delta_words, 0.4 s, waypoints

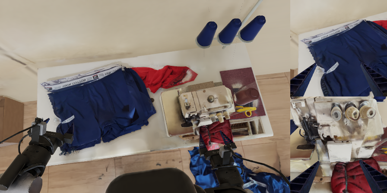R 304 884 62, -17 34 92, 98 0 18, 95. L -356 788 105, 12 59 80, 99 2 -16, 103. Camera 978, 0 96 26, 100 0 0

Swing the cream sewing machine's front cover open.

R left 9 down 16 away 58 tipaway 0 open 1
